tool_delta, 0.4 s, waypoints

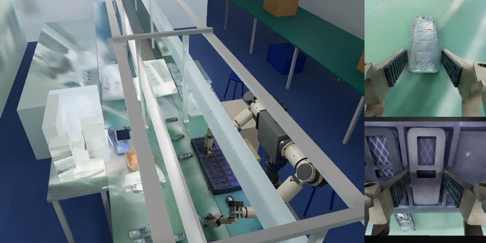R 205 1736 1841, -6 100 -6, 28 -4 -96, 48. L 145 1769 1218, -53 71 47, 66 0 75, 51. Camera 1777, 0 60 80, 100 0 0

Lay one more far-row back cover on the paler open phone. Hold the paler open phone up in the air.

R500498498500500500486 L500500500499500501483
